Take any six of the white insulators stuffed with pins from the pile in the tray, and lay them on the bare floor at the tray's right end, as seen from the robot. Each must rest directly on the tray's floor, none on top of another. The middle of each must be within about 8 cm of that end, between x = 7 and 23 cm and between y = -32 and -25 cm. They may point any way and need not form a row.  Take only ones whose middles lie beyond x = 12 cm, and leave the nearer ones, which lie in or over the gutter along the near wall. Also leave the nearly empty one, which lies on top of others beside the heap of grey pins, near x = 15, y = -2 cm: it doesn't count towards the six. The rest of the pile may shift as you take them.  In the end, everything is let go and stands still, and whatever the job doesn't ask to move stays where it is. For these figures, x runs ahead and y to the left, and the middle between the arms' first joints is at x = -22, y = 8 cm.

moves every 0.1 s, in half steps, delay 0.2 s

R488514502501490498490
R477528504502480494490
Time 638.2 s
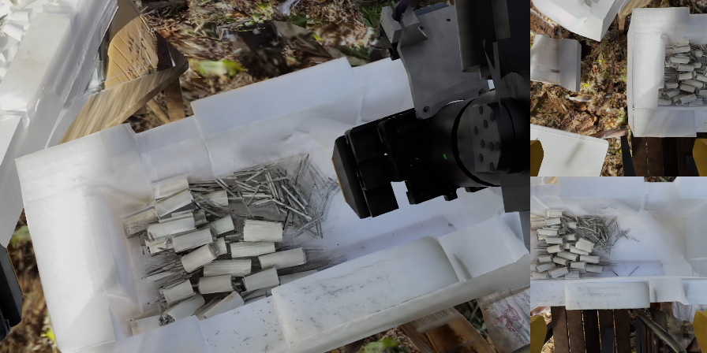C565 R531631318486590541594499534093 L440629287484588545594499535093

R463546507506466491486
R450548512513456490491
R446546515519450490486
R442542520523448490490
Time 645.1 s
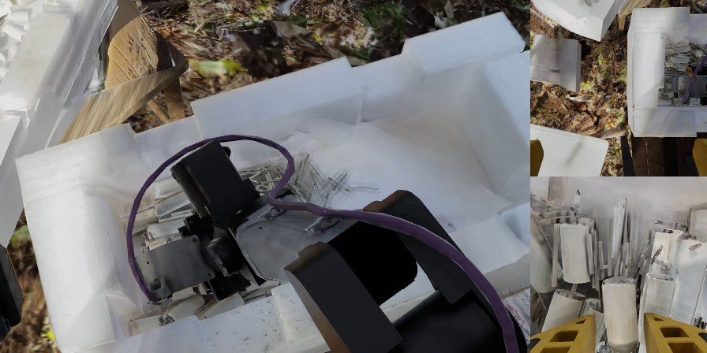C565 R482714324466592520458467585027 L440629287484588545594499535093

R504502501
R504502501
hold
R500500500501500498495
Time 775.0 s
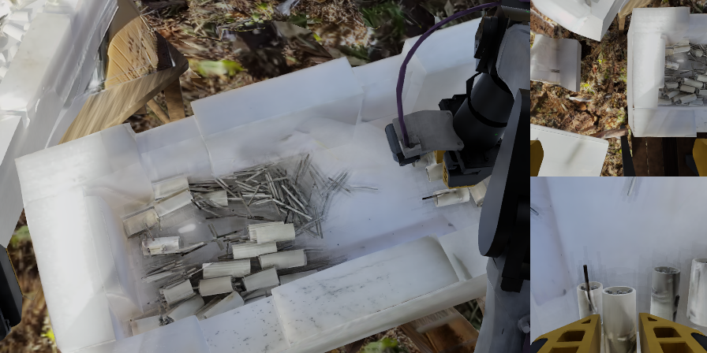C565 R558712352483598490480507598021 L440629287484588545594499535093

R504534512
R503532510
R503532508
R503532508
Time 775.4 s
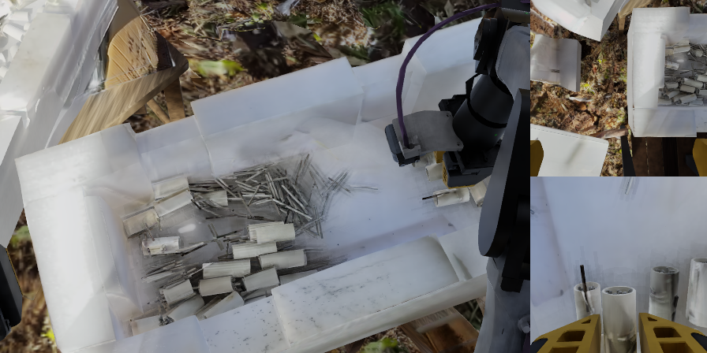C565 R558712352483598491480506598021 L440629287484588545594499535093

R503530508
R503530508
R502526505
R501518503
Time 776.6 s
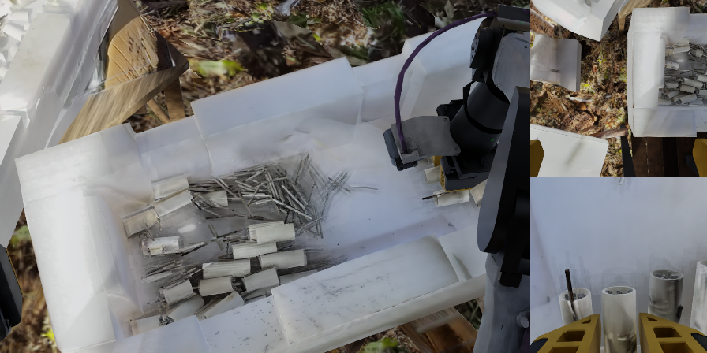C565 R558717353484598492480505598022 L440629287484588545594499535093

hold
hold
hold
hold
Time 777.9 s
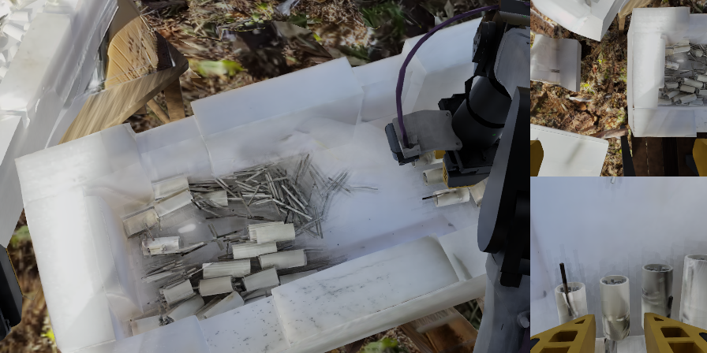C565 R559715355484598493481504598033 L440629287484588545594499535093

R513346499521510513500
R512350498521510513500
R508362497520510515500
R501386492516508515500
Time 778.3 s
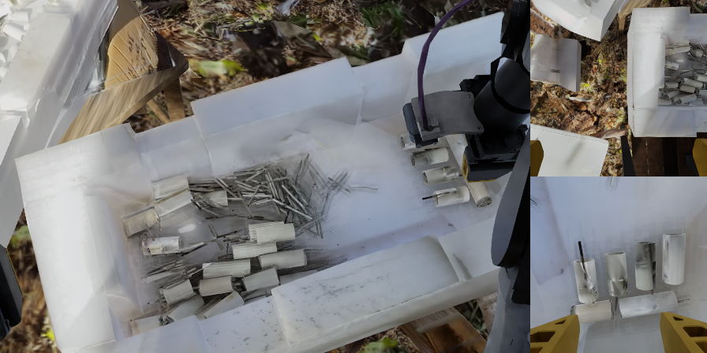C565 R562701355481598499485498599049 L440629287484588545594499535093

R494402489512506513500
R489424489509504510500
R488438493508502507500
R488448493507500505500
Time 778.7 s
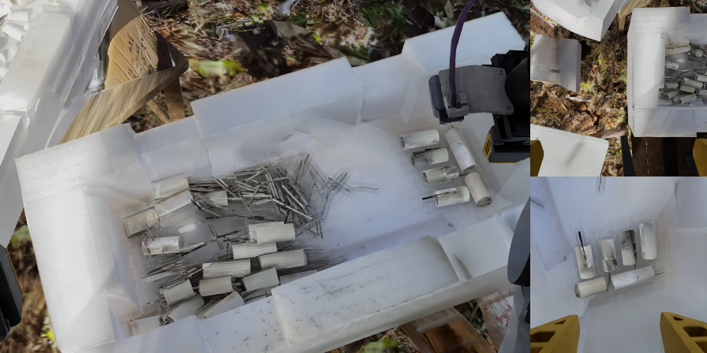C565 R564690355477597507490491599049 L440629287484588545594499535093

R490452494505500504500
R491452496507500503500
R491452496507500503500
R493458497506500502500
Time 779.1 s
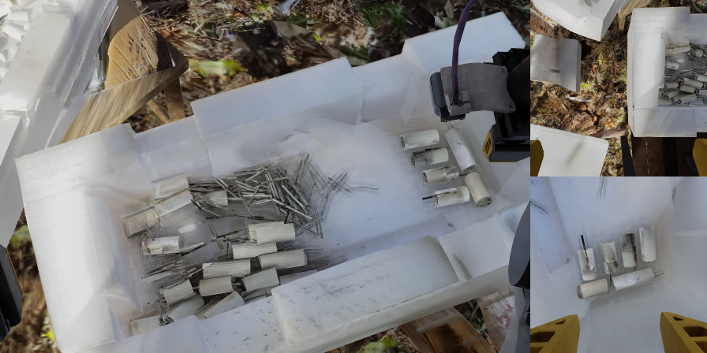C565 R564688355475597507490491599049 L440629287484588545594499535093

R494470498
R498488499
R499504497
R499506497
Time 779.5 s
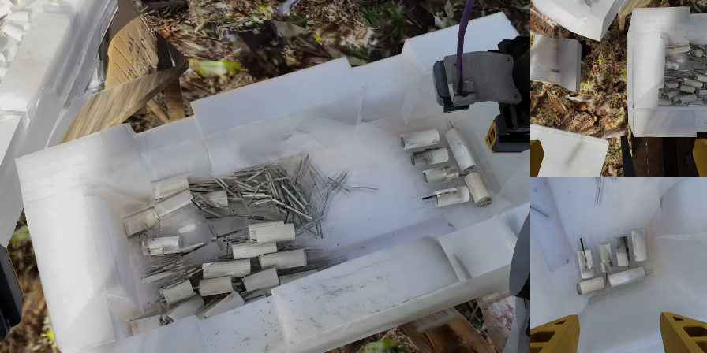C565 R563682355474596510491487599049 L440629287484588545594499535093

R500506500
R500506500
R500506500
R500506500
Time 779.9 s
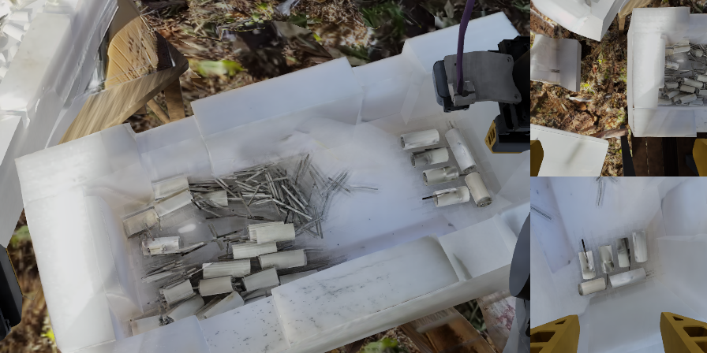C565 R563682355474596510491487599049 L440629287484588545594499535093

R500506500
R500506500
R500506500
R500506500
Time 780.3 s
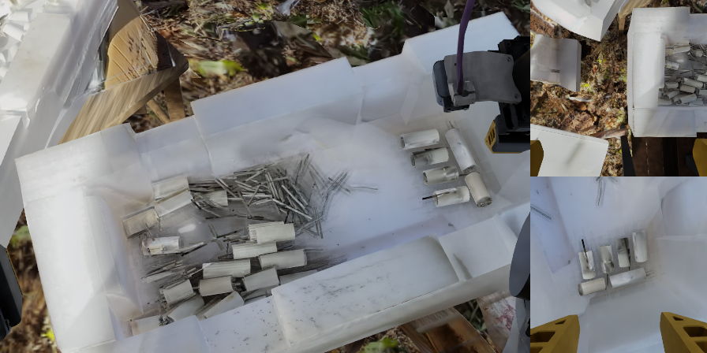C565 R563682355474596510491487599049 L440629287484588545594499535093

R500506500
R500506500
R500506500
R500506500
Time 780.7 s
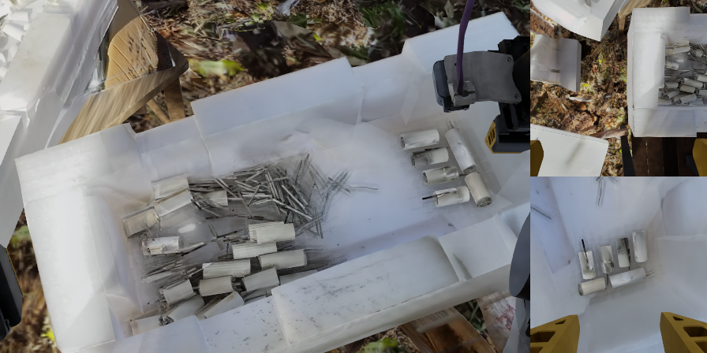C565 R563682355474596510491487599049 L440629287484588545594499535093

R500506500
R500506500
R500506500
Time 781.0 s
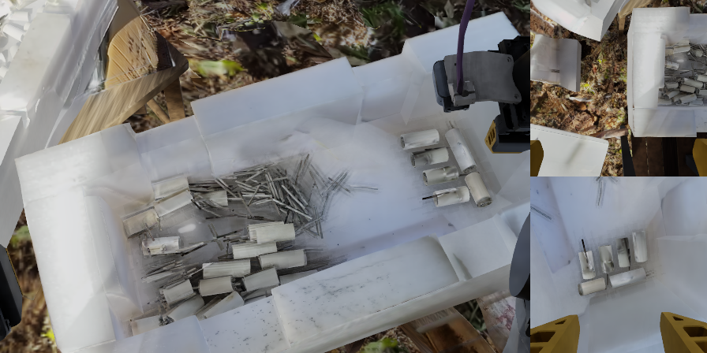C565 R563682355474596510491487599049 L440629287484588545594499535093

R500506500
R500506500
R500506500
done
